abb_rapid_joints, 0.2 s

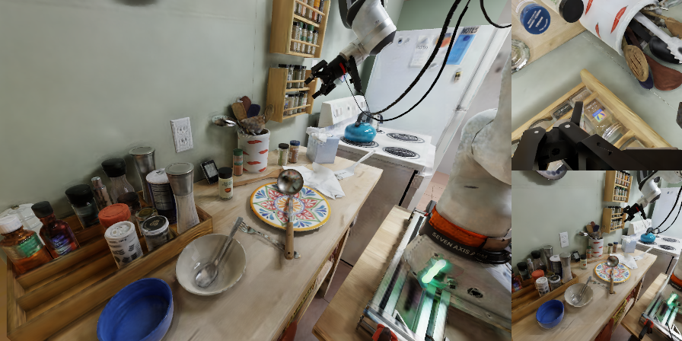R joints 15 4 -54 -112 56 110 -48, 574 -227 340, 53 51 -67, 5 78 63, 89. Camera 88 565 407, 63 -63 -46, -69 -72 4
MoveAbsJ [14.7,3.5,-54.1,-111.6,56.0,109.9,-48.1], vmax, fine, tool0;
g_MoveTo 88.7;

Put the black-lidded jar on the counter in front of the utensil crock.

MoveAbsJ [18.2,11.7,-63.2,-104.9,67.5,115.9,-56.6], vmax, fine, tool0;
